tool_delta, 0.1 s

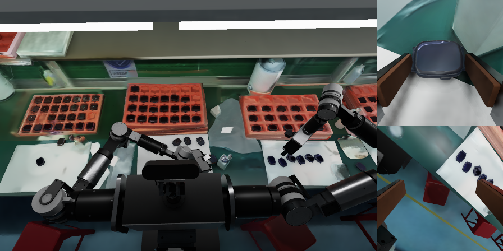R 441 876 376, -1 100 1, 73 0 68, 74. L 143 1250 458, 66 66 35, 47 0 -88, 52. Camera 1271, 0 87 49, 100 -1 0

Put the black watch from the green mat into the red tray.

R502499502 L502500497500500500489
